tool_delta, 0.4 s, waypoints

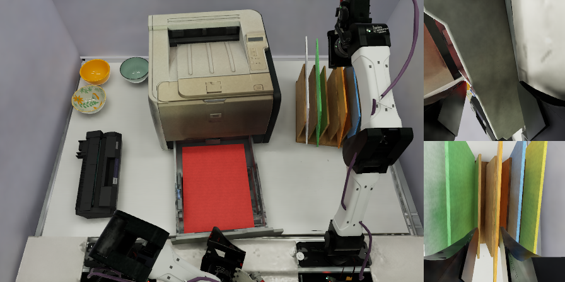R 379 695 663, 22 75 62, 97 -21 -9, 26. L 14 907 194, 27 55 79, -18 84 -52, 65. Camera 958, 0 87 50, 100 0 0

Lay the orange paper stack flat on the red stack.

R492511501497496501501 L502513492494502498498
